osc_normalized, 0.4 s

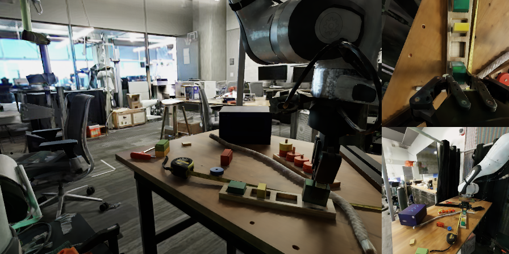R 497 -147 45, -6 10 -99, 90 44 -1, 25. Camera 61 -304 257, 63 75 -21, 76 -65 -3

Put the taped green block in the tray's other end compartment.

[0.005, -0.013, -0.029, 0.000, 0.000, 0.000, 1.00]
